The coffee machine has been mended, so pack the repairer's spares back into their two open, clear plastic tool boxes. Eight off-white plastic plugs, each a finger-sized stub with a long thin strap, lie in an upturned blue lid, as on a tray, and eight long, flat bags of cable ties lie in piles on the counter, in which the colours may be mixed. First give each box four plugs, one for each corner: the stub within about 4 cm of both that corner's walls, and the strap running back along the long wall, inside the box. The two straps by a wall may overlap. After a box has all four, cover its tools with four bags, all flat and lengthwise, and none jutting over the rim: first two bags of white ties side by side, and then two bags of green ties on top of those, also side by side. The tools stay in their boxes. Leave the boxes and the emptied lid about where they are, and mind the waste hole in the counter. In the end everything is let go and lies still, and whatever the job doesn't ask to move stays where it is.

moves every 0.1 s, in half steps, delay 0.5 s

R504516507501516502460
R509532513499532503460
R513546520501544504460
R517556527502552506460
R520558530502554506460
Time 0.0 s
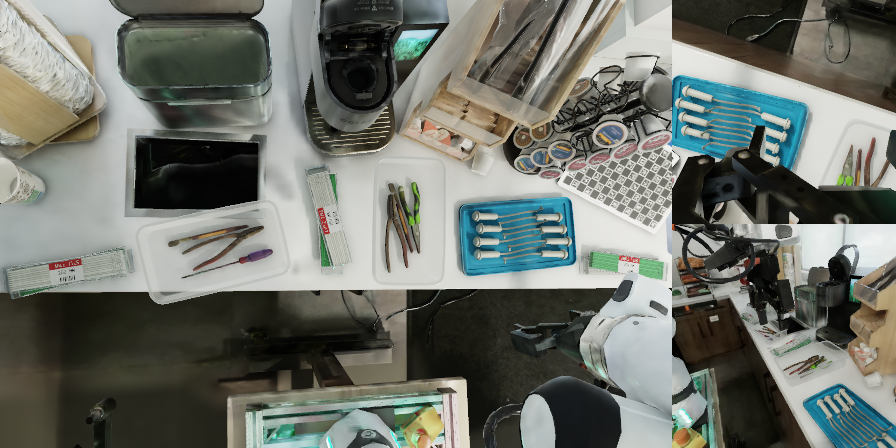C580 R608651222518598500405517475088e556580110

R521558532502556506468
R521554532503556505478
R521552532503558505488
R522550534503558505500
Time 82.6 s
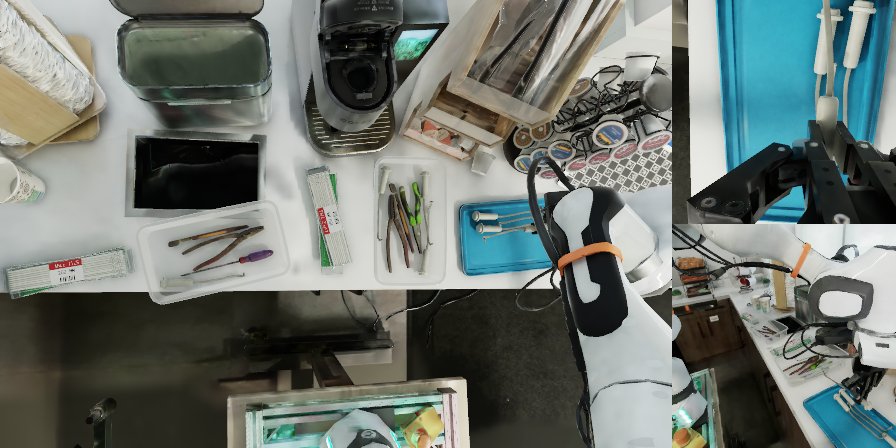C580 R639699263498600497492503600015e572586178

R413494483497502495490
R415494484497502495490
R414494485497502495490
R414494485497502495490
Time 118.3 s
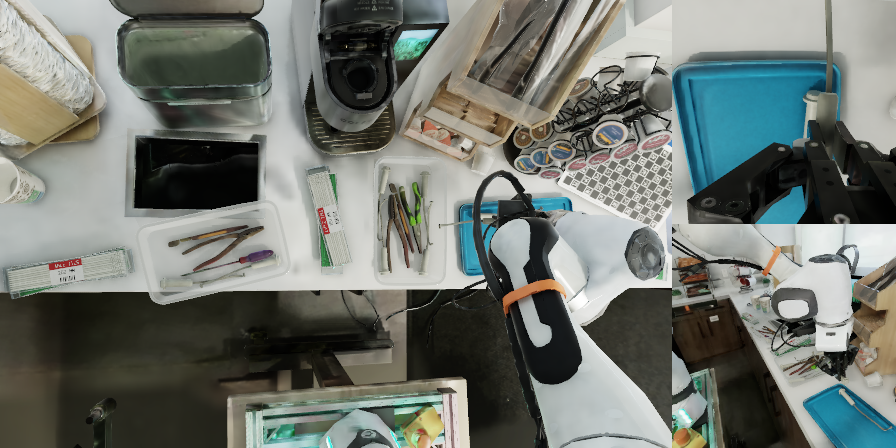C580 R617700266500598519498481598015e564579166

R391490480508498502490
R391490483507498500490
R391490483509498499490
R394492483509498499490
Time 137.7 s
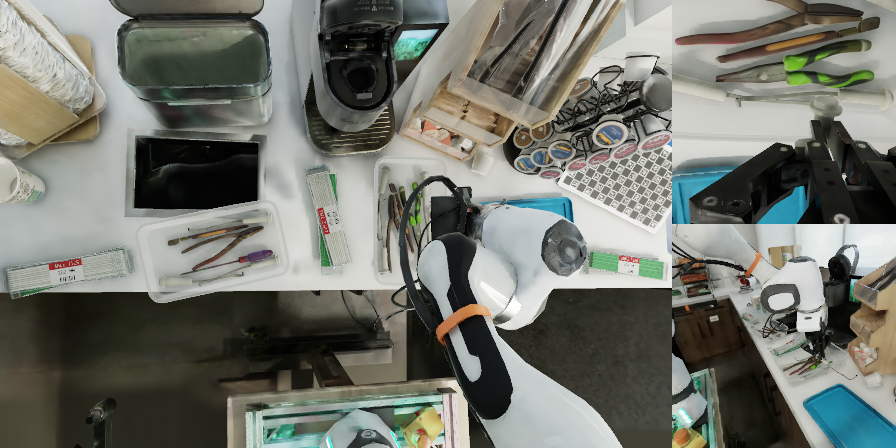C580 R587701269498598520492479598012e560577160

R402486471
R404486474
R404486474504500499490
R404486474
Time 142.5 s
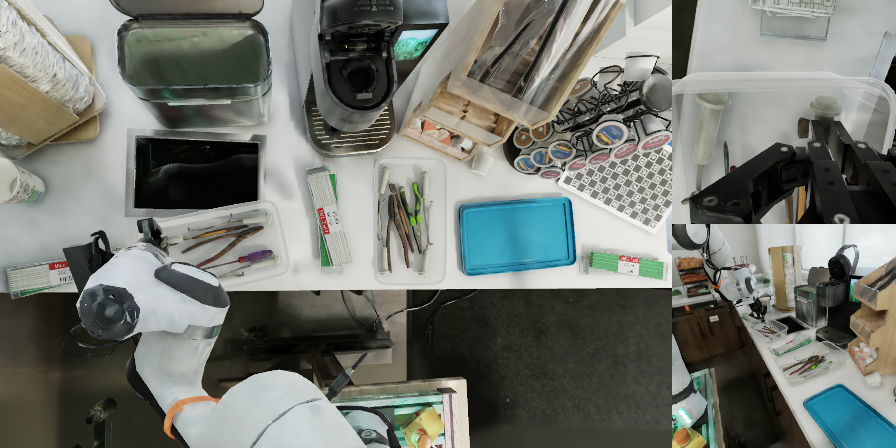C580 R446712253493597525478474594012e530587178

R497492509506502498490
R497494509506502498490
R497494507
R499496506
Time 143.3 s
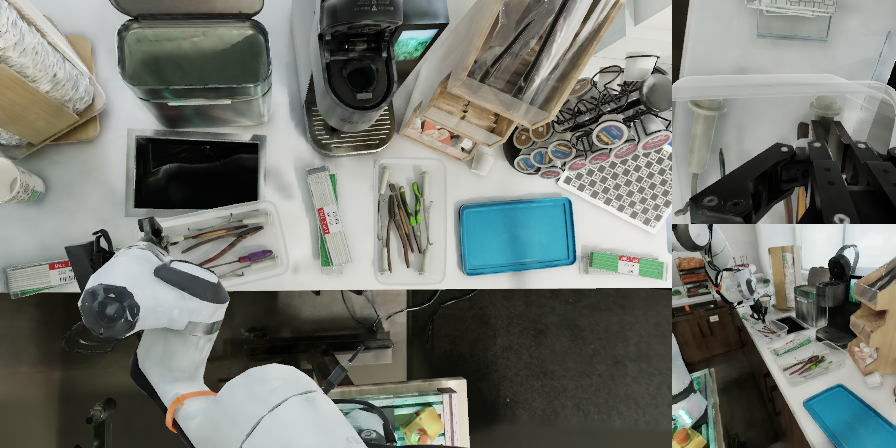C580 R446714254494596526478473594012e529588179

hold
hold
R502498499500500500514
R502498499500500500511
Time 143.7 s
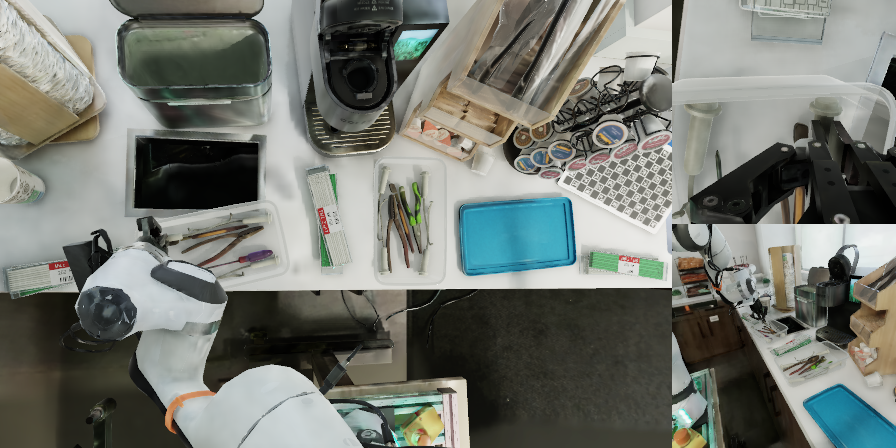C580 R446714254494596527479472594011e529588179

R502498499500500500510
hold
hold
hold
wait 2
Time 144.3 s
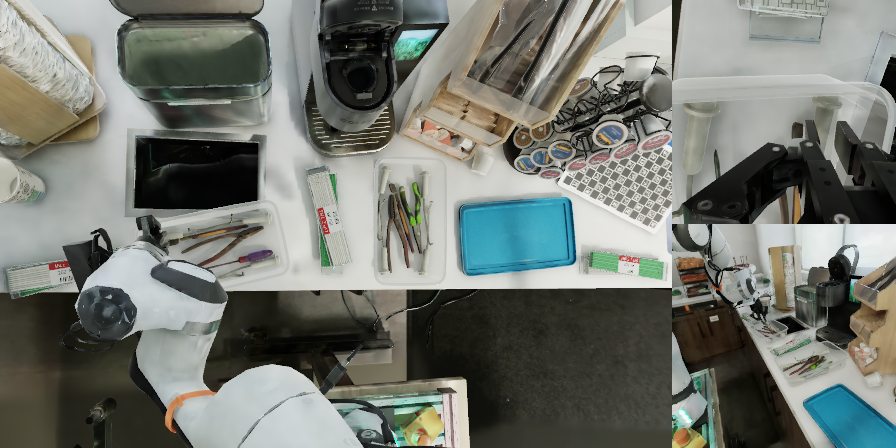C580 R446714254494596528479472594023e529588179

hold
hold
hold
hold
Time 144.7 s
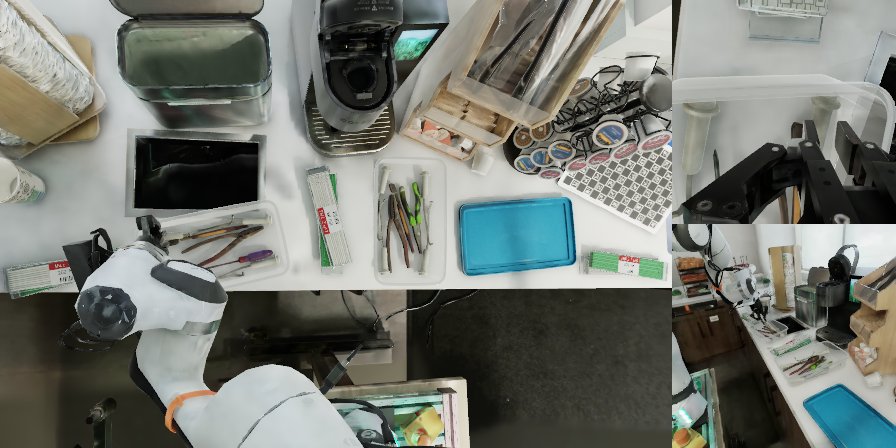C580 R446714254494596528479472594021e529588179

hold
hold
hold
hold
R502500496
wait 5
R500460500496500505500
R498420501494498509500
R487400494486494519540
R481398486480490528540
R464424474474488534537
R449450466472488537527
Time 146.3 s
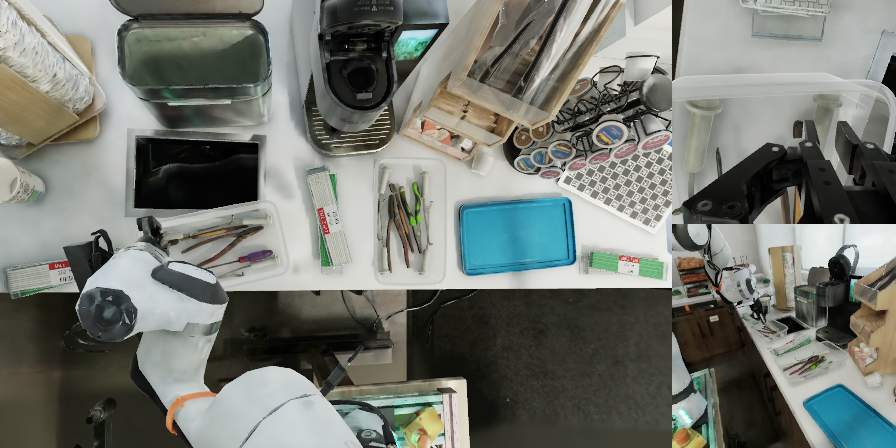C580 R446714254494596527479472594021e529588178

R433476463471488540518
R420490461471490543508
R438500478480492532500
R438508485482494531500
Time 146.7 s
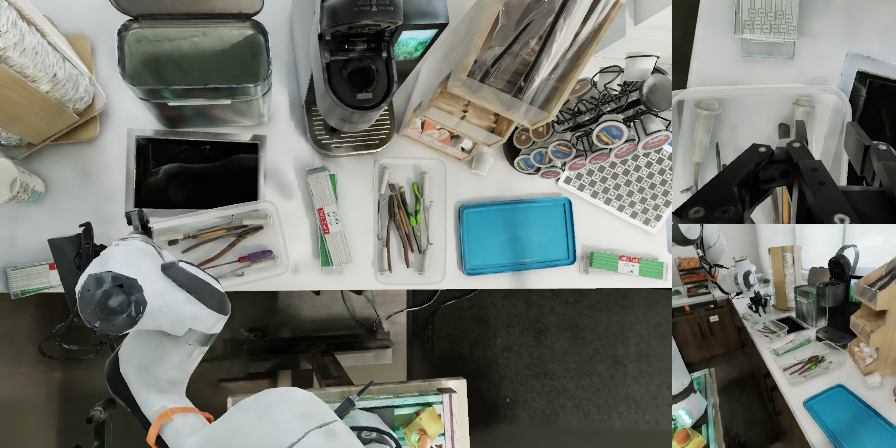C580 R442700254482596520481476595039e533584174

R439510490482496531500
R434510490480496532500
R445506500486498526500
R448506505486498523500
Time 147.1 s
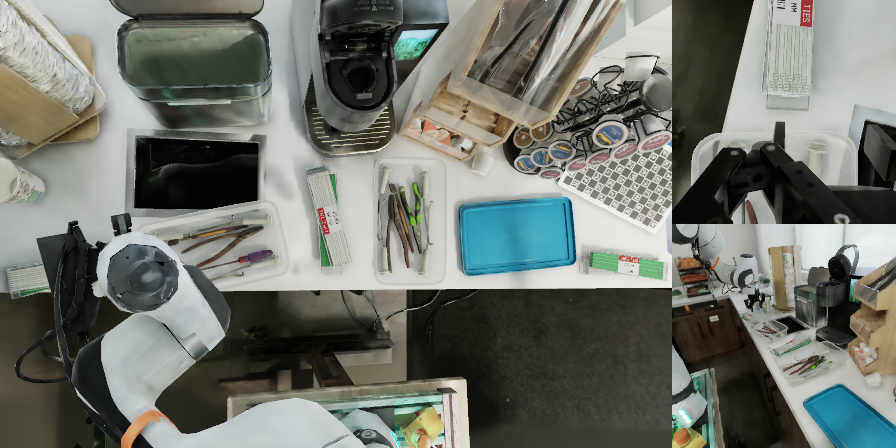C580 R433694246462592504480488597062e536583174

R452504507488500522500
R454504506490500521500
R457504507490500521500
R459504507490500518500
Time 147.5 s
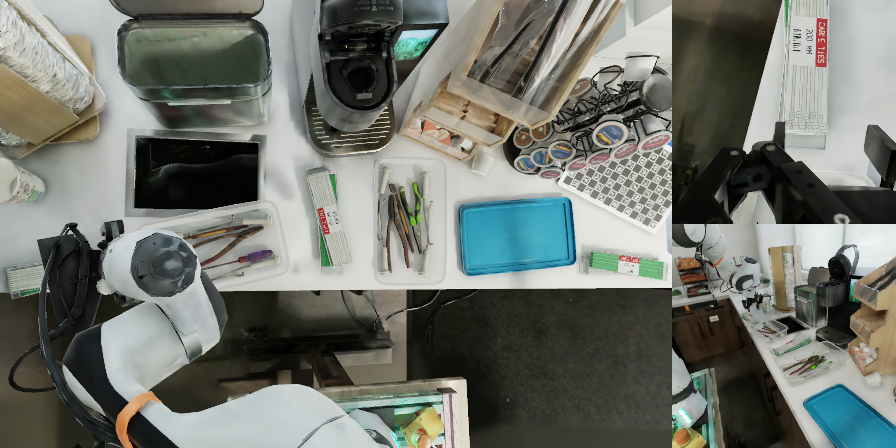C580 R428696242452588497479493598062e537585177

R461502509490500518500
R462502511490500518500
R462502511492500517500
R468500514495500515500
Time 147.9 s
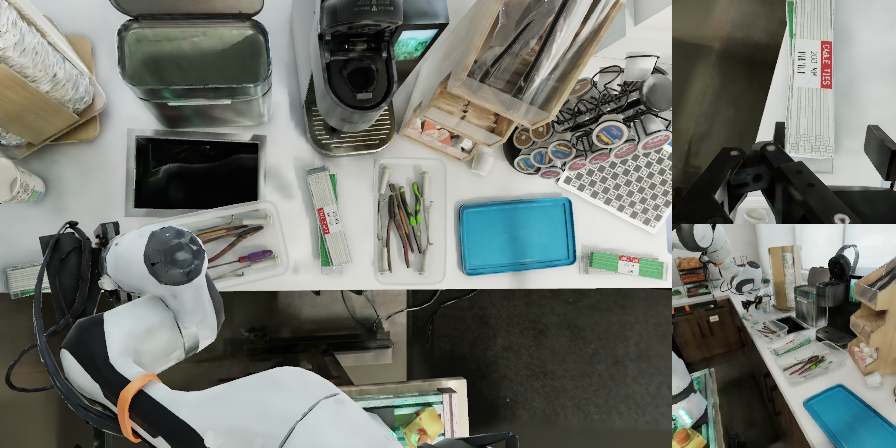C580 R424697241446584492480496598062e538587181

R474498515496500512500
R477496515497502509500
R479494516498502508500
R481494515498502508500
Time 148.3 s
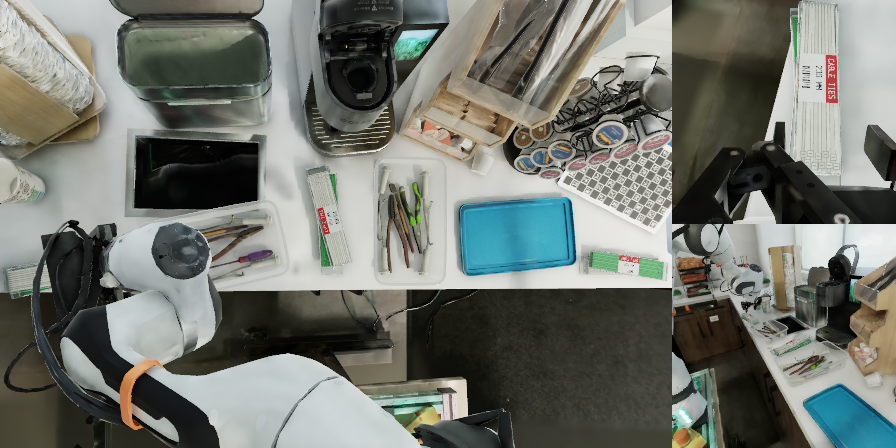C580 R421698239442581489479499598062e538589184

R481494515498502508500
R485498514497500507500
R490500511
R494502506
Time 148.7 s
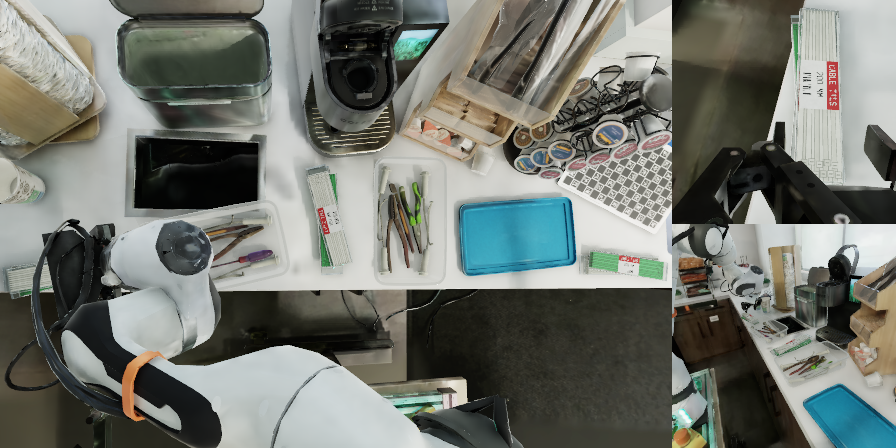C580 R420698239440579488479499598062e539590186

hold
hold
R499498496
R502496496
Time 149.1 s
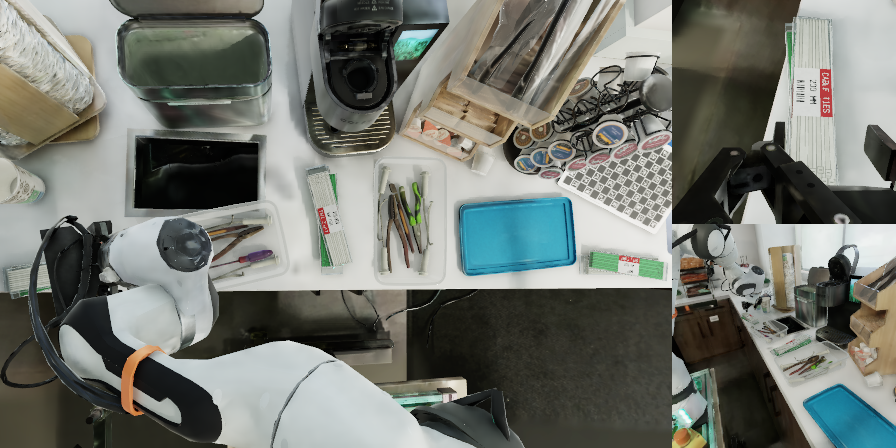C580 R418698241438577488480499598062e539591188

R503498498
R503498498
R504498499
R504498499
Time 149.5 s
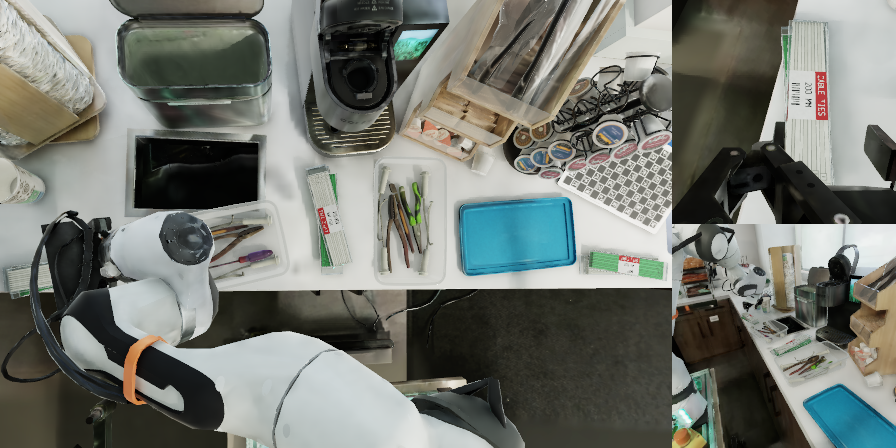C580 R417698241437576487480500598062e539593190

R504498499
R504498499
R504498499
R504500499
R505500497
R505502497
R504502499
R504504499
R504504499
R502504499
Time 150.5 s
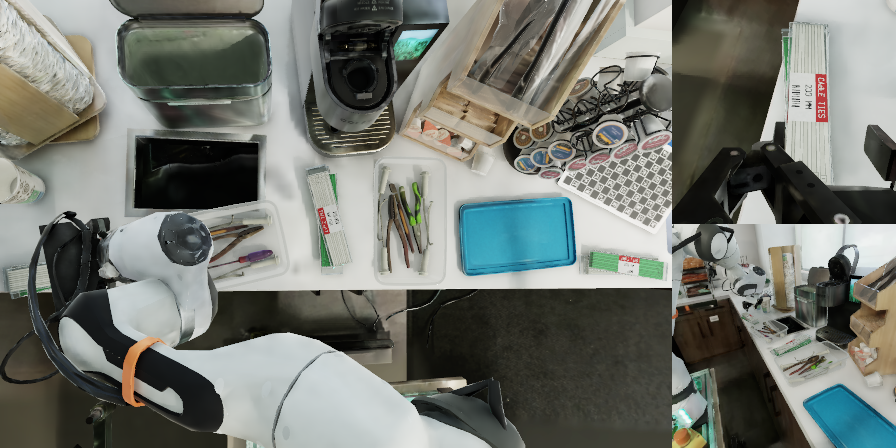C580 R417698241437576487479499598062e539592189

hold
hold
hold
hold
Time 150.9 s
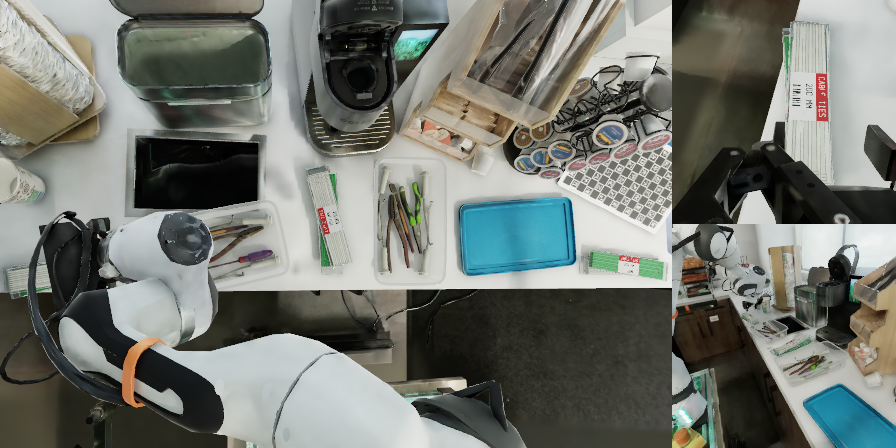C580 R417697241437577487479500598062e539592189

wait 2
R501524497
R503544498
R502546499
R497552502
R492550505502502503500
R490548507503502505500
R487544506503500505500
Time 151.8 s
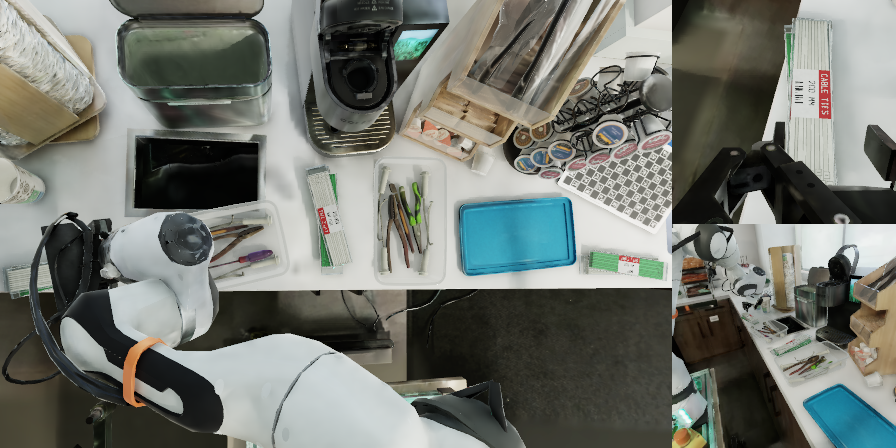C580 R418699240438577486479500598062e539592189

R487538506503500505500
R488534508503500505500
R487530509503500505500
R487528509503500505500
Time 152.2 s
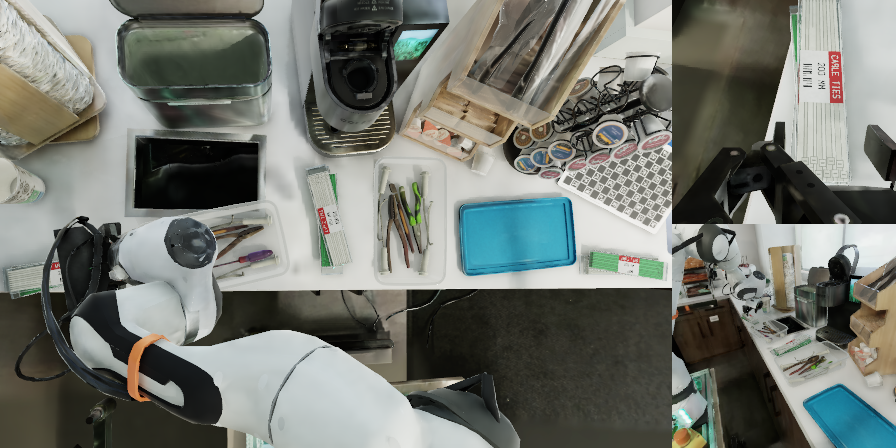C580 R419705240439578487480501598062e538594191

R487528509503500505500
R487526509503498505500
R486522507503498505500
R487516509503498505500
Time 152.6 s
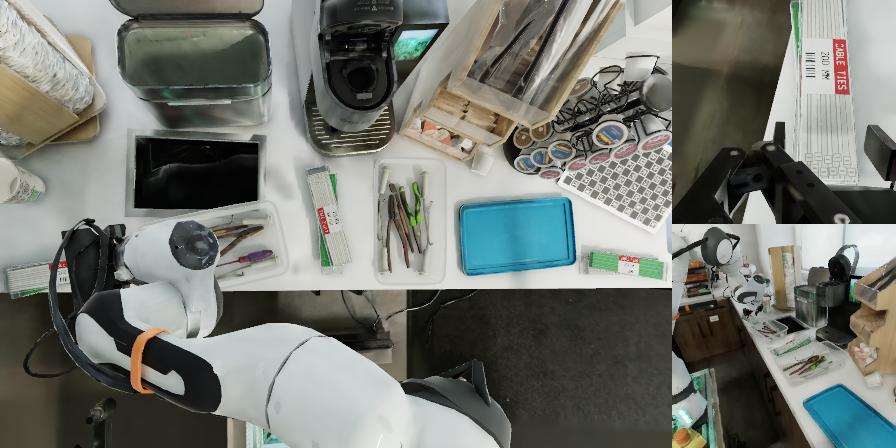C580 R419709239439578487481501598062e538596193

R485512510503500505500
R485510510503500505500
R485508510503500505500
R485510510503500505500
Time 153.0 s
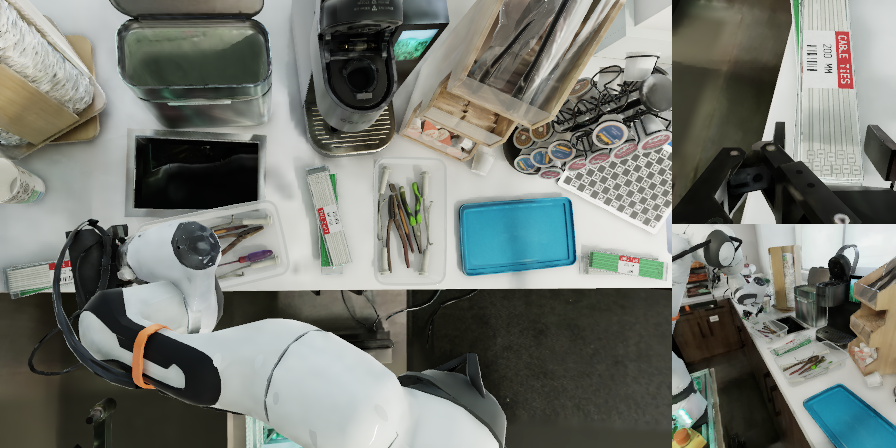C580 R420712239439578487481501598062e537597194

R486508507
R487506506
R489500505501500504460
R493496504499500503460
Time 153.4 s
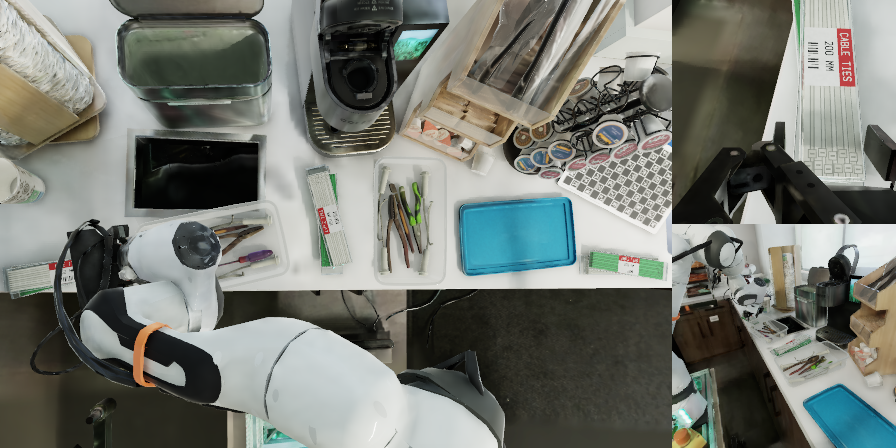C580 R420712239439578487481501598062e537597195

R496494501499500503460
R498494497500500500460
R499494496500500500460
R501494497500500500460
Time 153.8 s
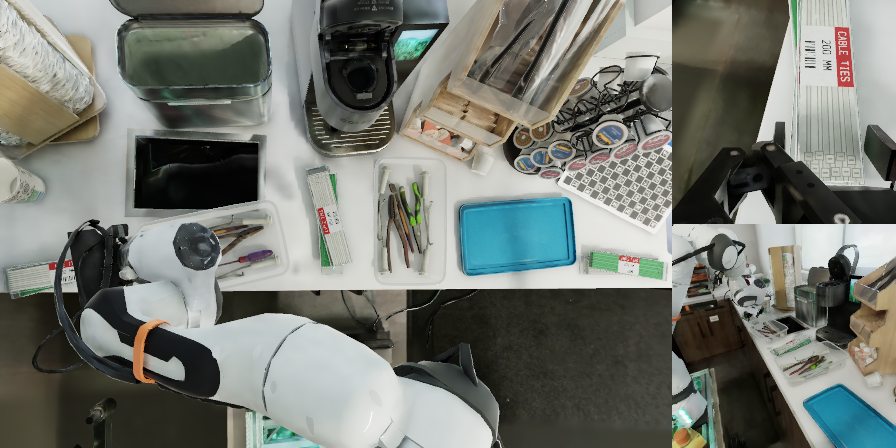C580 R419714240438577488481500598060e537599196

R502494499
R503496501
R506496501
R506496501
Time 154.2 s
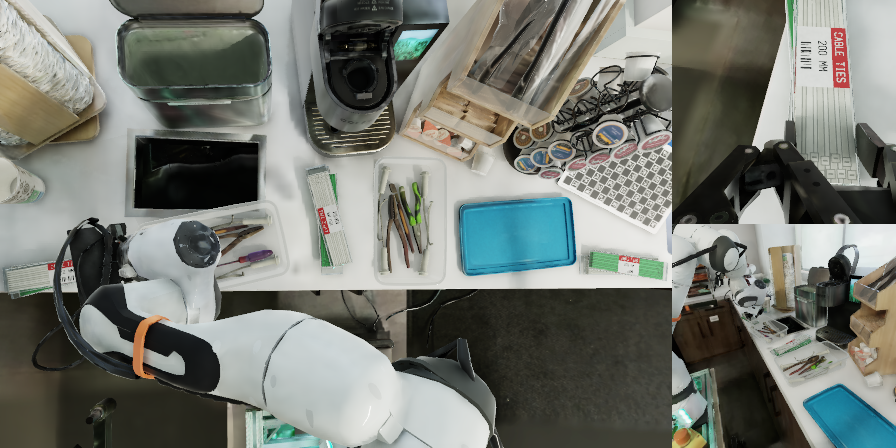C580 R418714241437577488481499598048e537600197

R506496501
R504498499
R504498499
R503498498
R503498498
R503498498
R503500498
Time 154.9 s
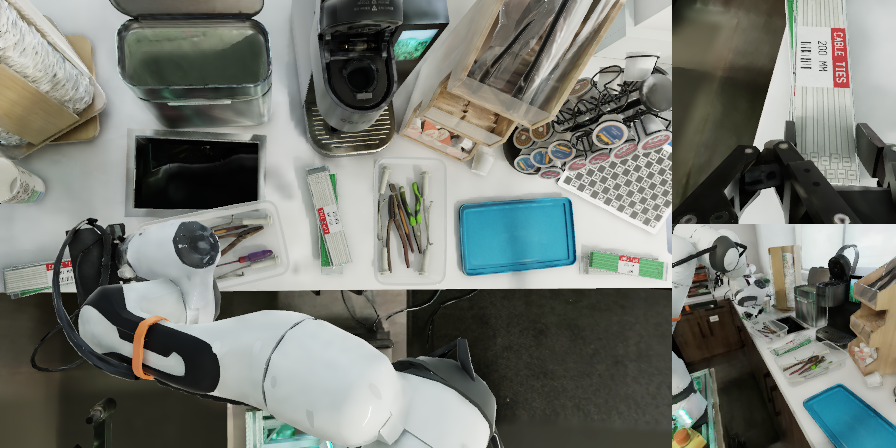C580 R417714241437577488481499598048e537600197

R502500496
R504502495
R504502495
R502502496
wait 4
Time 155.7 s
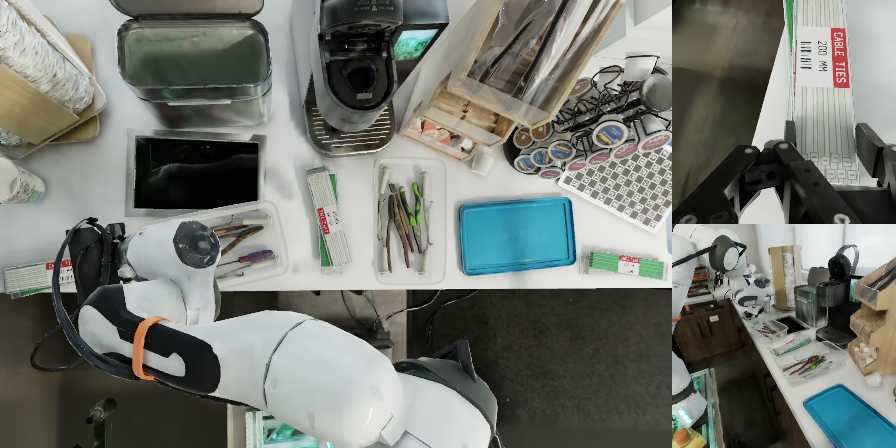C580 R418713241437577488481499598048e537599197

R500482500
R500464500
R510428501
R518398502500498500490
R547404510
R574424514
R592458516503498498490
R599484517
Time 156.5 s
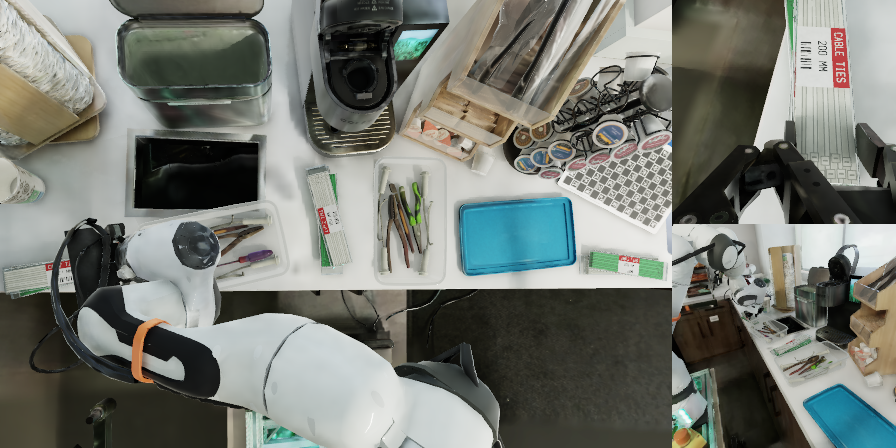C580 R418711241437577488481499598048e537598195

R596496516504494499490
R592500516504494499490
R587498517504494502490
R586496518504494502490
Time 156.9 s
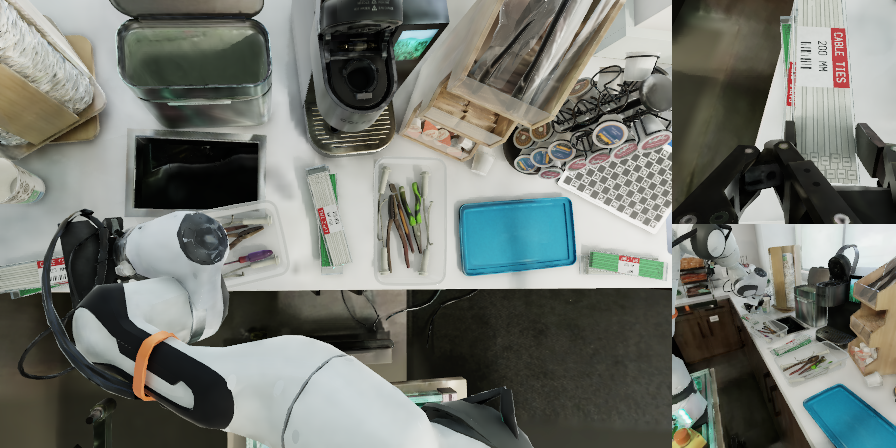C580 R423698243436576488481499598048e541590187

R586494518506494501490
R587492520506494501490
R586492518506494501490
R586490518506494501490
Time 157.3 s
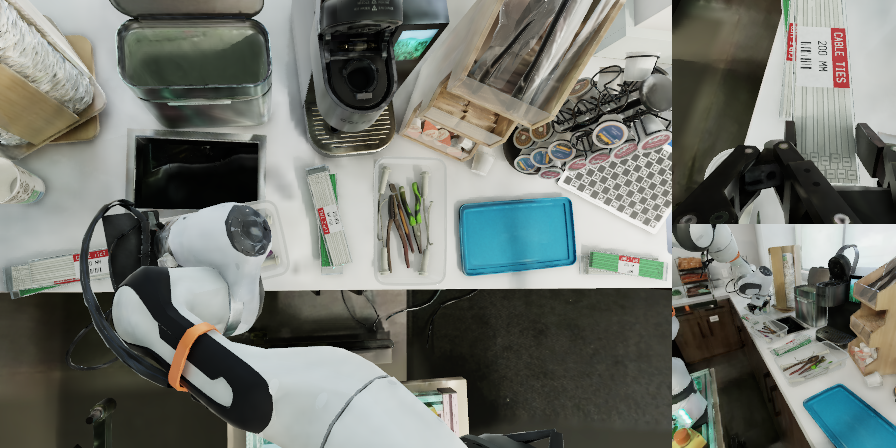C580 R440697246437577489480499598048e547585181

R585492521506494501490
R585492521507494503490
R586492523507494503490
R589492523507494503490
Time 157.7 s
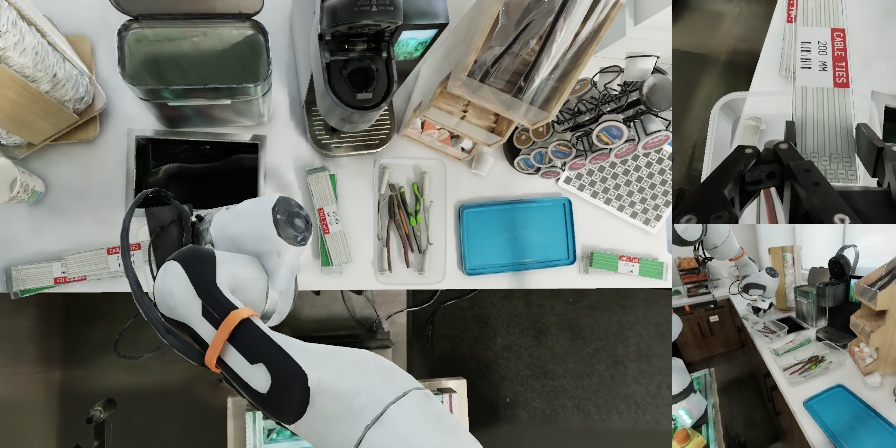C580 R451698249437577488480498598048e550583177

R588494526506496501490
R588496526504496502490
R580512524
R574524521504496502490
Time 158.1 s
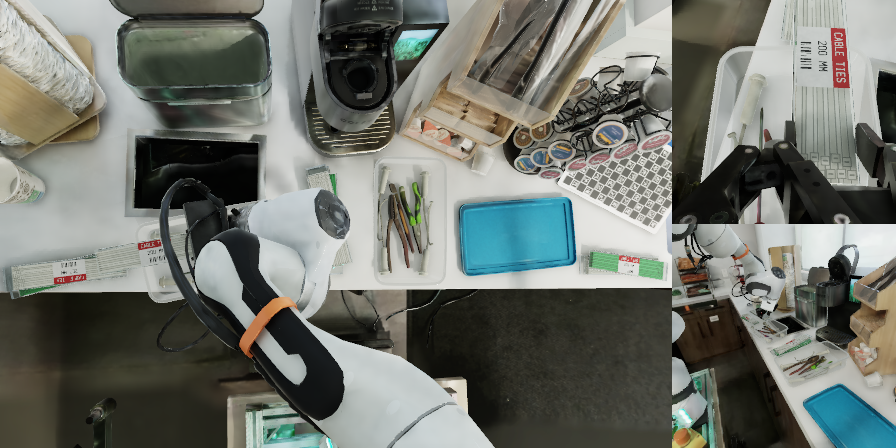C580 R465697252437577489479497598048e552581173

R550524515503494501490
R523536509503494501490
R502544506501492502490
R493550507502492503490
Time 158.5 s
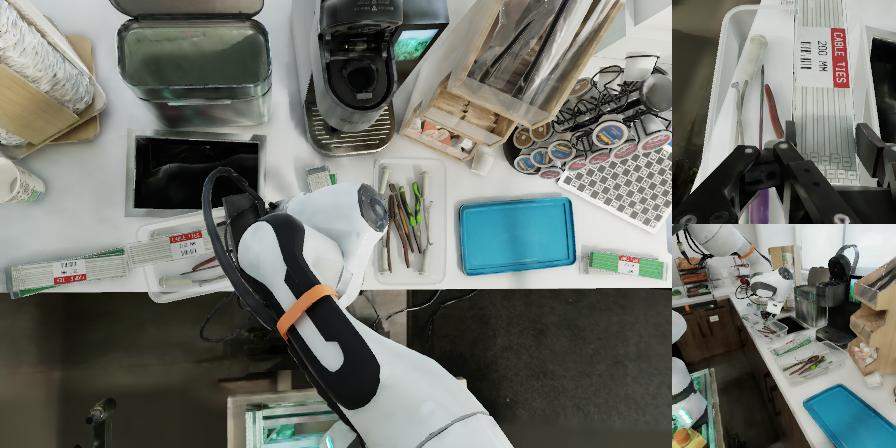C580 R478698255437577490479496598048e553580171

R492542513504494502490
R489542517504496502490
R489538519506496501490
R489536519504496499490
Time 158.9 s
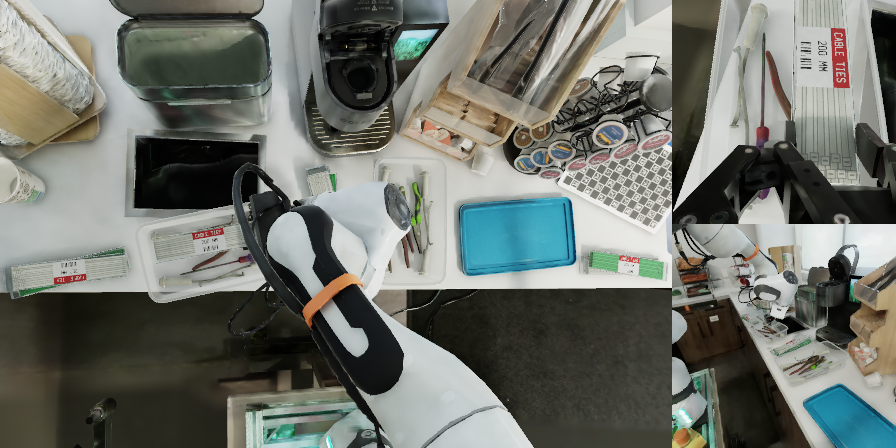C580 R486701256437577490479496598048e555580171

R490536518504494499490
R493528519504494499490
R493528522504496502490
R489526524504496502490
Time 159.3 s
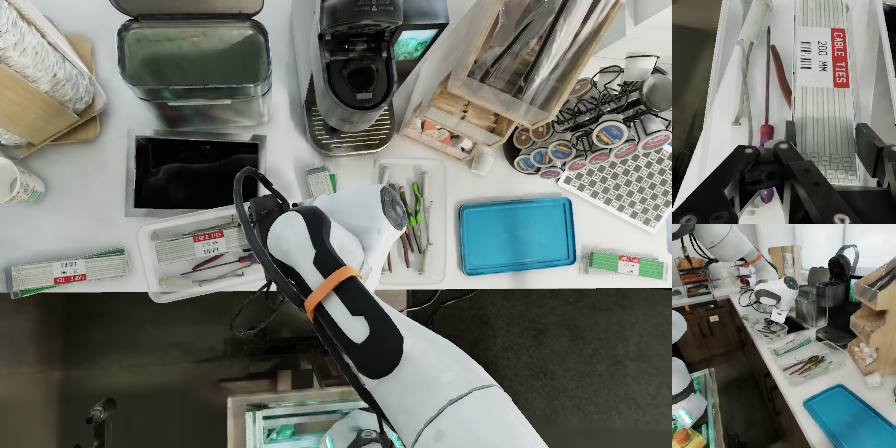C580 R485706256436576489479496598048e557582175

R489528527506496501490
R488526525506496501490
R489520524506496501490
R492516524506496501490
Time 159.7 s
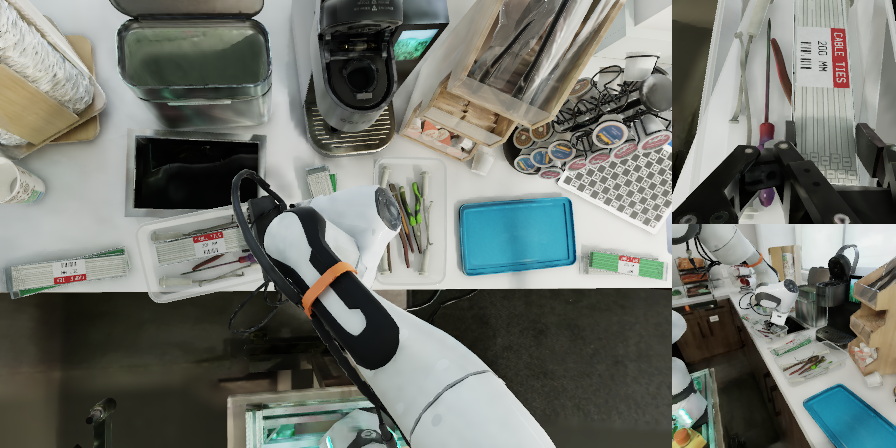C580 R485708255437577489478496597048e558583177

R492512524506496501490
R492510524506494501490
R492510524506494501490
R491510520
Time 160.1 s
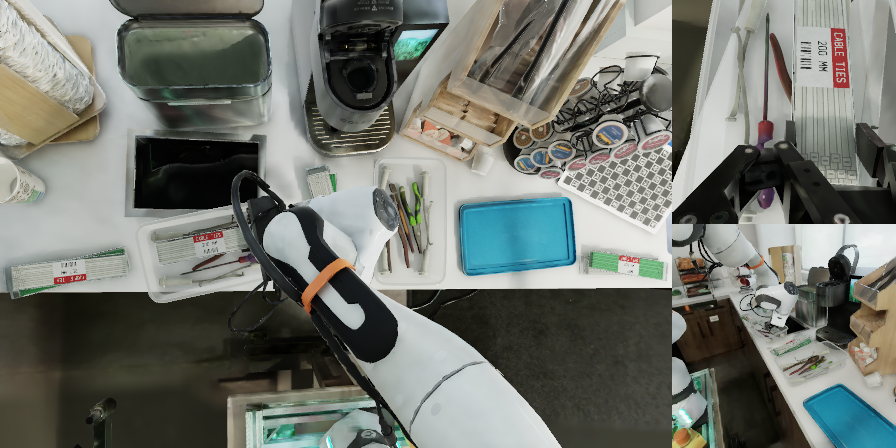C580 R484711255437577489478496598048e558584179

R494508513
R497506507
hold
hold
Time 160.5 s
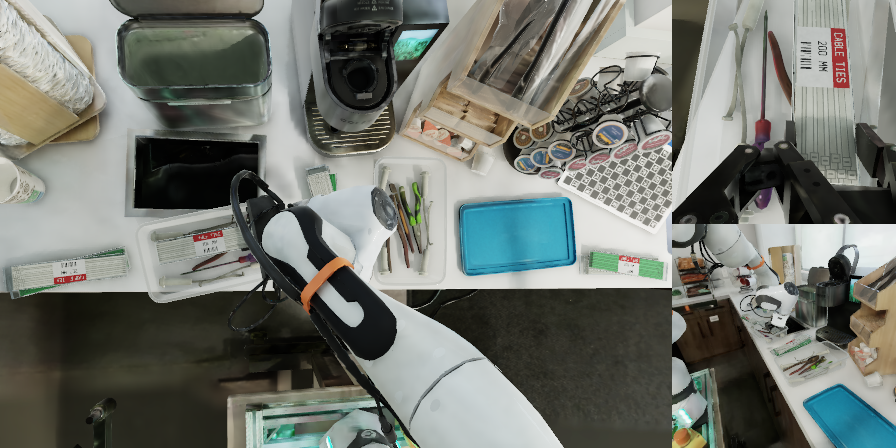C580 R484711256437577489478495597048e559585180

hold
R502498496
R502498496
R502498496
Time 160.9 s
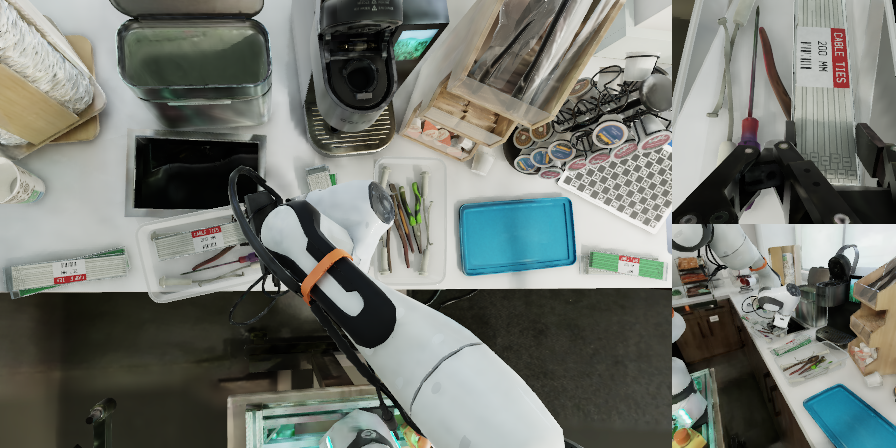C580 R483713259436576489476494597048e560587183

R502498496
R502498496
R503498498
R503498498
R503498498
R502498496
R502498496
R502500496
R502500496
hold
